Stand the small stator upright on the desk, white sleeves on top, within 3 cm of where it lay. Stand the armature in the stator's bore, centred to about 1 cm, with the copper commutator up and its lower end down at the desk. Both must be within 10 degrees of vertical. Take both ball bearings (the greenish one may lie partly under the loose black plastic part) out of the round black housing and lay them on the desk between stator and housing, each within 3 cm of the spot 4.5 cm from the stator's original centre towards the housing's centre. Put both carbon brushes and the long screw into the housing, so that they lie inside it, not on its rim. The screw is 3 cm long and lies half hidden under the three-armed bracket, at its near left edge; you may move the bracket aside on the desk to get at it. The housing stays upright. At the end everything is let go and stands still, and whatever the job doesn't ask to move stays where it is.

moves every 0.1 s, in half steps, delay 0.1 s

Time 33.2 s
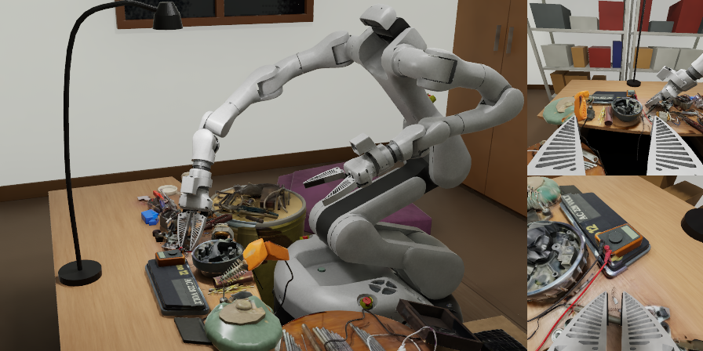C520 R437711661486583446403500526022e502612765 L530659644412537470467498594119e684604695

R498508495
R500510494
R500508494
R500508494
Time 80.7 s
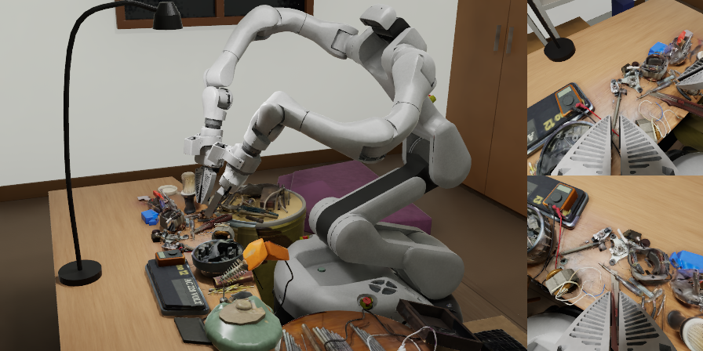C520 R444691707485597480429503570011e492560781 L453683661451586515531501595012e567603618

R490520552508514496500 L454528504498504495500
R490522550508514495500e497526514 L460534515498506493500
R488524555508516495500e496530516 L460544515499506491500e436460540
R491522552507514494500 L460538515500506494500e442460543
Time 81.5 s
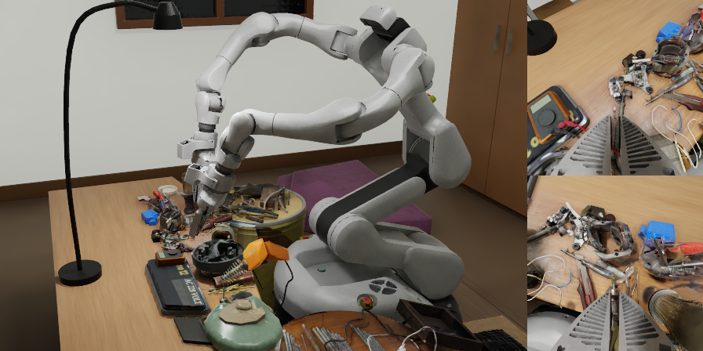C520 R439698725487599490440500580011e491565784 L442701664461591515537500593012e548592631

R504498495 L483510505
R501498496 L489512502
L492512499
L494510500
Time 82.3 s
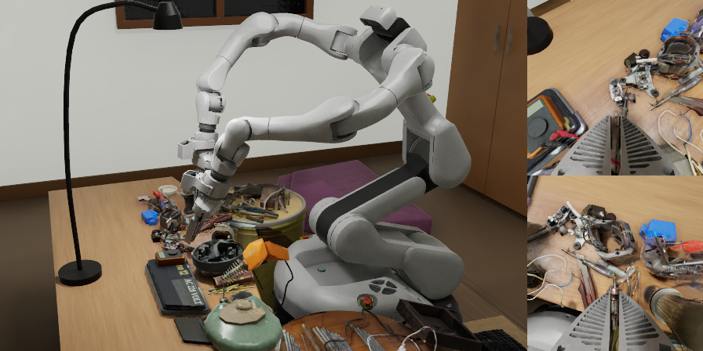C520 R440698724487599490440500580011e491565784 L438705664460590515537500593012e544592635

L497506501
hold
hold
hold
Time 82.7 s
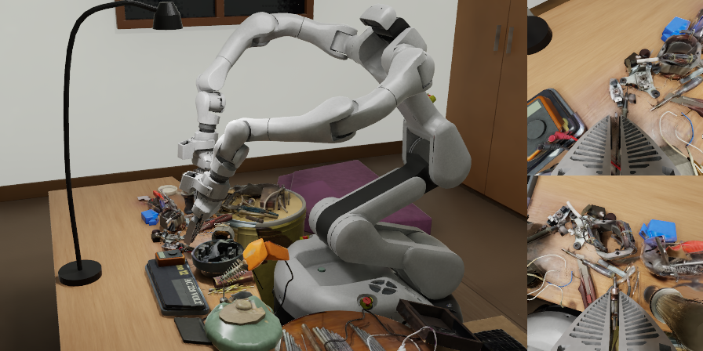C520 R440698724487599490440500580011e491565784 L438706665460590516537500593012e544592636

L497508497501500498510
L491514495501500498510
L485510494499500502505
L485506499
L492504499
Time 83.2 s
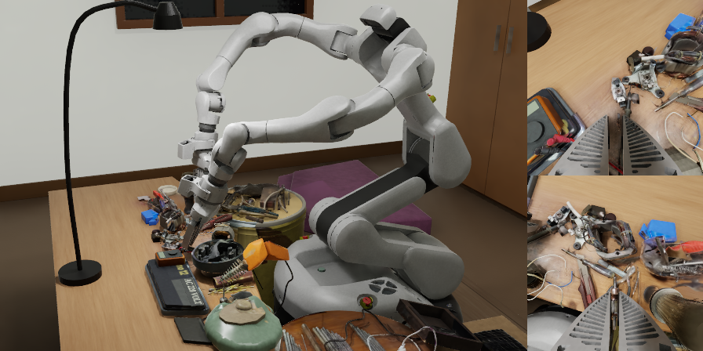C520 R440698724487599490440500580011e491565784 L437709664461591516537500593021e542593638

L496506501
L494508500
L496506501
L495506502
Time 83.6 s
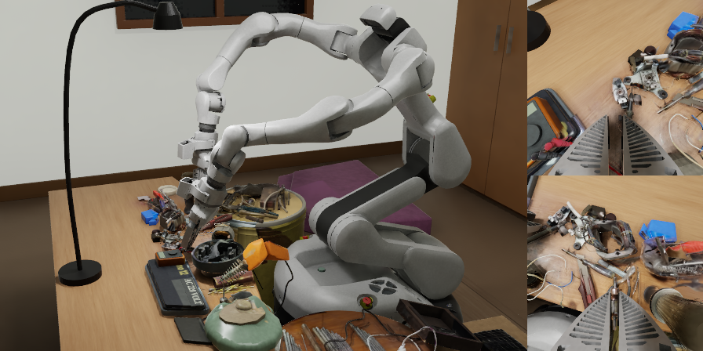C520 R440698724487599490440500580011e491565784 L436710664461591516537500593021e541593640

L495508502
L497506503
hold
hold
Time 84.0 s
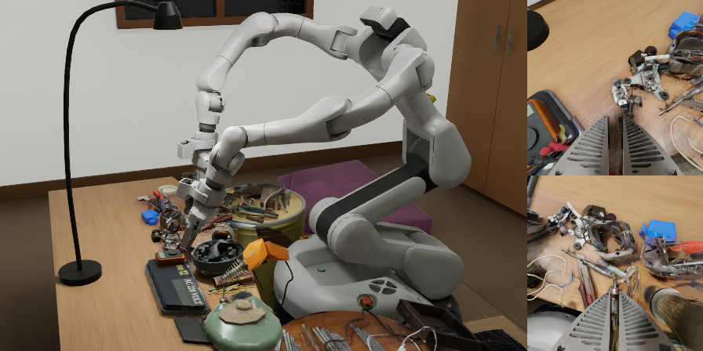C520 R440698724487599490440500580011e491565784 L435711664460590516537500593021e540593642

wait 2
L500502500
L498504499
L497506501
L497506503
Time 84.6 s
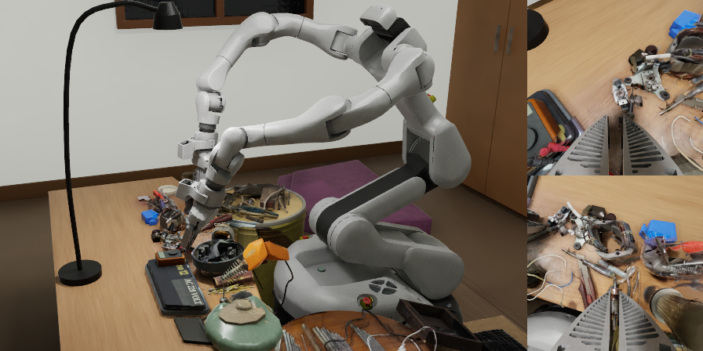C520 R440698724487599490440500580011e491565784 L435712664460591516537500593021e540593642

L499504504
L499504502
hold
L498502499
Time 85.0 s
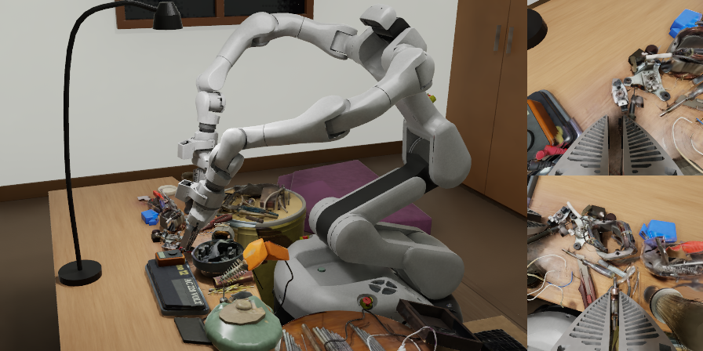C520 R440698724487599490440500580011e491565784 L434713664460590516537500593021e540594643

L498504499
hold
L499502502
hold
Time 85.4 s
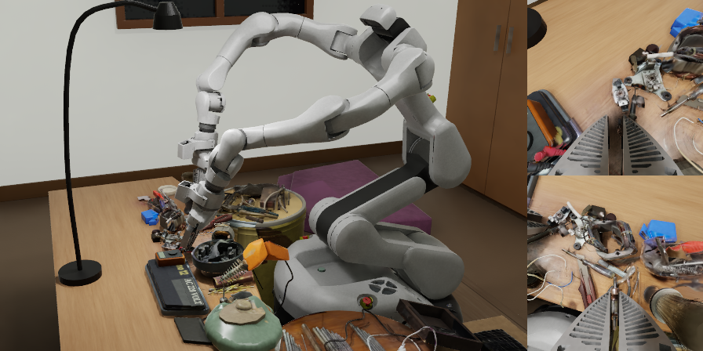C520 R440698724487599490440500580011e491565784 L434713664460591516537500593021e539594644

L500502500
L498502499
L498504499
L500500500
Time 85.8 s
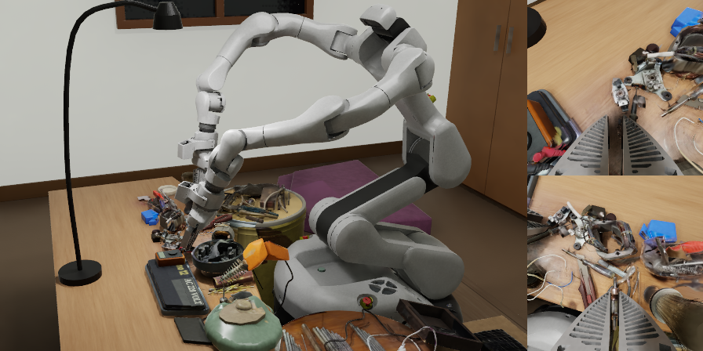C520 R440698724487599490440500580011e491565784 L434714664461591516537500593021e539594644

hold
L502498501
hold
hold
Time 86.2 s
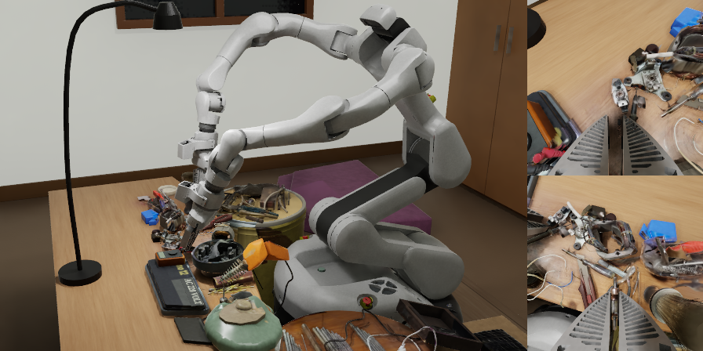C520 R440698724487599490440500580011e491565784 L434714664460590515537501593021e539594644

hold
hold
hold
hold
hold
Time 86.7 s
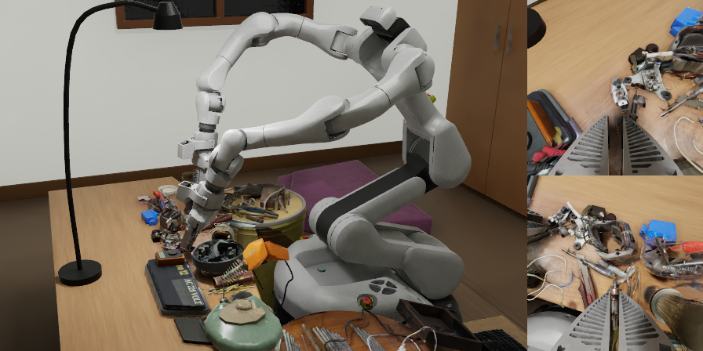C520 R440698724487599490440500580011e491565784 L434714664460591515537500593021e539594644

L500500500500500500495
L500500500500500500495
L500500500500500500495
L500500500500500500495
L500500500500500500495
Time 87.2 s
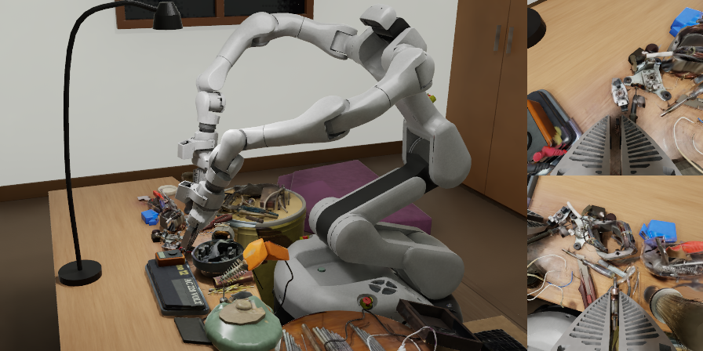C520 R440698724487599490440500580011e491565784 L434714664460591516537500593013e539594644

L500500500500500500495
L500500500500500500495
L500500500500500500495
L500500500500500500496
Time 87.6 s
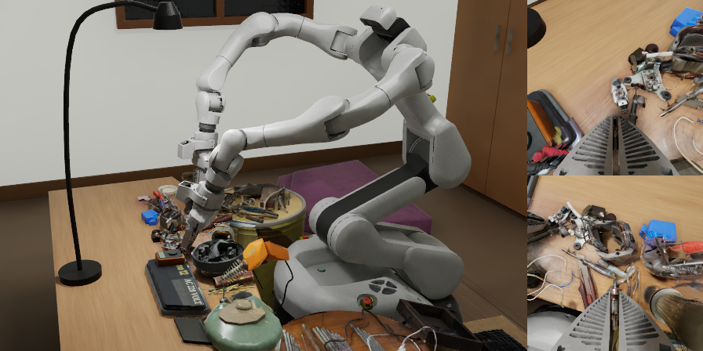C520 R440698724487599490440500580011e491565784 L434714664460591516537500593005e539594644

hold
L500500500500500500509
hold
hold
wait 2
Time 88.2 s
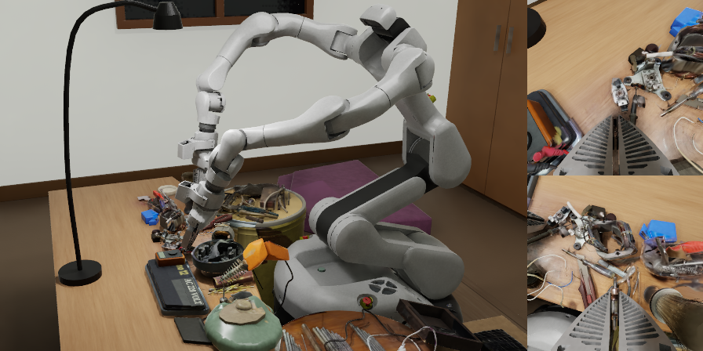C520 R440698724487599490440500580011e491565784 L434714664460591516537500593005e539594644

L500492500
L500482500
L497458501
L494438500
L505428491
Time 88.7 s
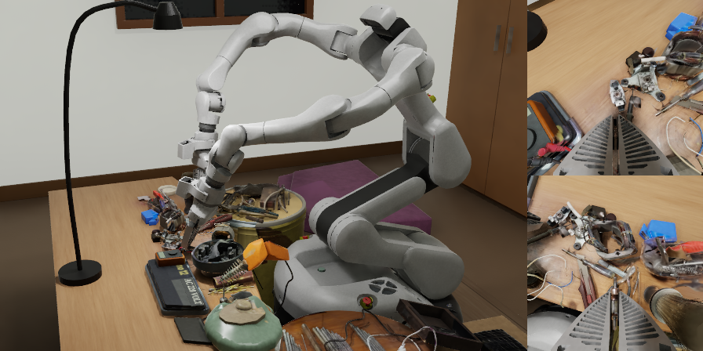C520 R440698724487599490440500580011e491565784 L435709665461591516537500593005e541592641

L521426484
L541432468498498499500
L557440461
L566464458
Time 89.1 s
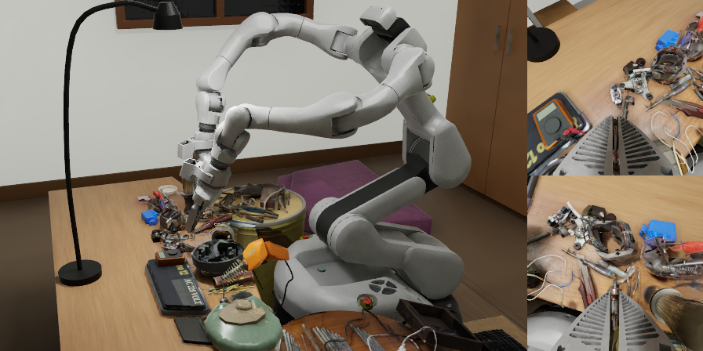C520 R440698724487599490440500580011e491565784 L439696664460590516537500593005e546589632

L570486460498498499500
L550496469
L552506470e541490464
L557506472e548484462
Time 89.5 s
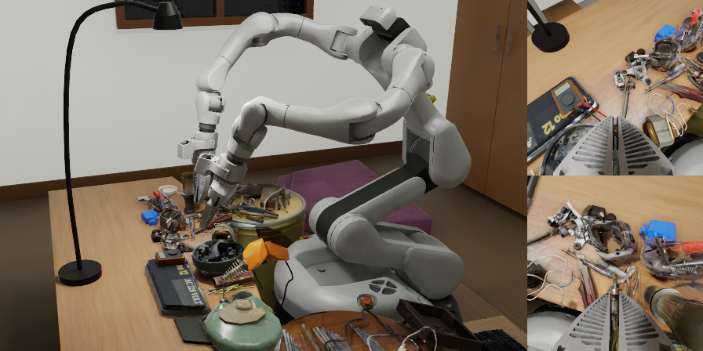C520 R440698724487599490440500580011e491565784 L452691657461591515536500593005e558589620

L535496468
L529500474
L532508482
L531510484
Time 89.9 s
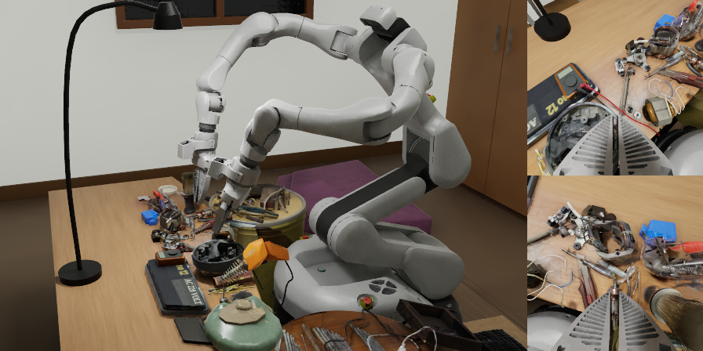C520 R440698724487599490440500580011e491565784 L461691653461591515536500593005e565588614

L521506489e517484489
L508512495e505482493
L491502490
L491504495
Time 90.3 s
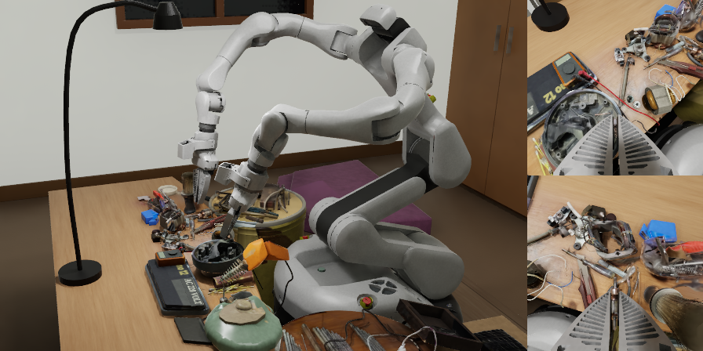C520 R440698724487599490440500580011e491565784 L466695651461591515536500593005e569586612

L496506494
L498510495
L499512496
L499514496
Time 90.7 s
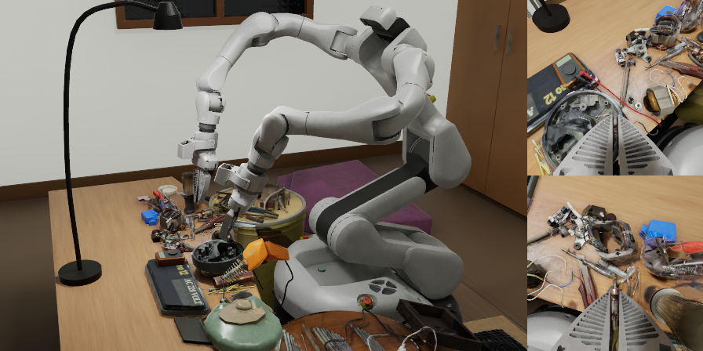C520 R440698724487599490440500580011e491565784 L465696651461591515536500593005e569587612

L499514496
L499512496e496492501
L498506495e496488501
L488490493
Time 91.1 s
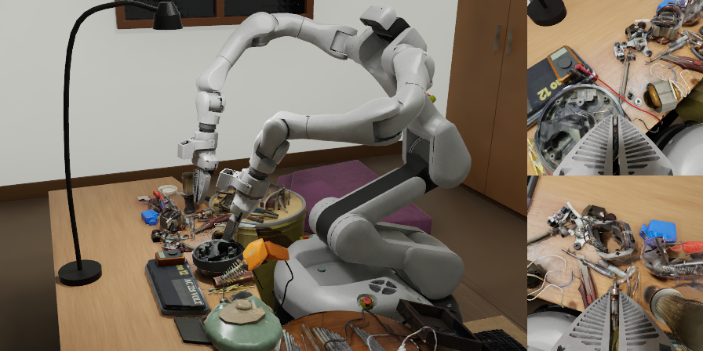C520 R440698724487599490440500580011e491565784 L467699651461591515536500593005e569587612

L491492497
L496496499
L494496498
L497498497
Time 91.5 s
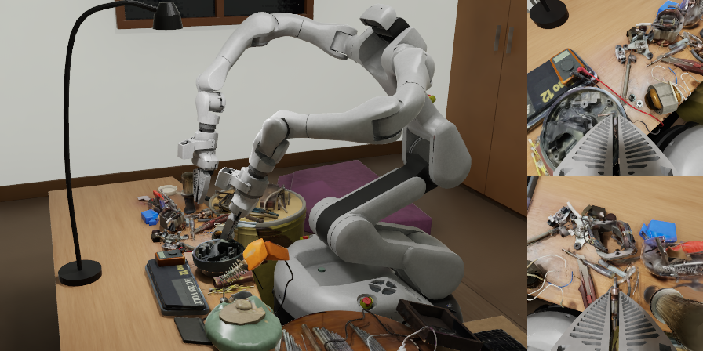C520 R440698724487599490440500580011e491565784 L466698651461591515536500593005e568586612

hold
hold
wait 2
L500500500500500500514
L500500500500500500507
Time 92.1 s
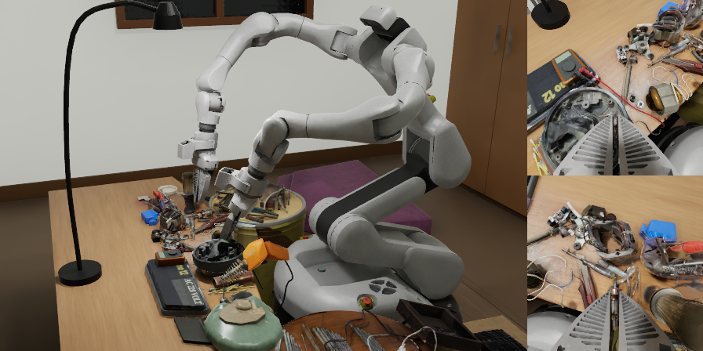C520 R440698724487599490440500580011e491565784 L465698650460591515536500593008e568586612

hold
hold
hold
hold
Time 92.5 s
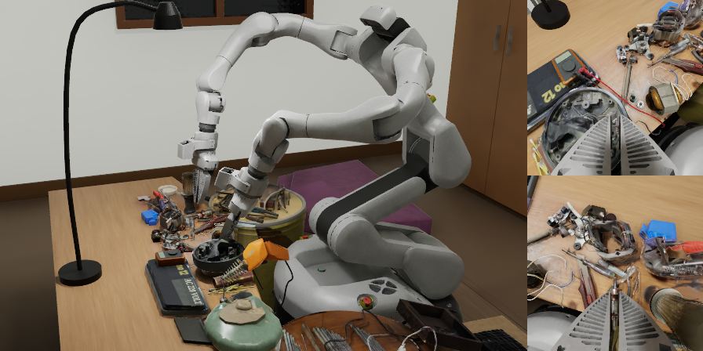C520 R440698724487599490440500580011e491565784 L465698650460591515536500593012e568586612

hold
L500490500
L502480501
L502464511498514499500
L501454522494526500500
L497460526491532501500
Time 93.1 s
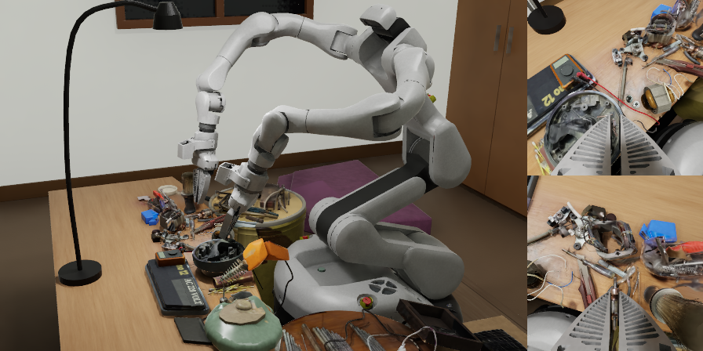C520 R440698724487599490440500580011e491565784 L466695651461591516539500592012e569584612

L495470532493536502500
L495482530493536502500
L490486528492536504500
L492492529492536504500
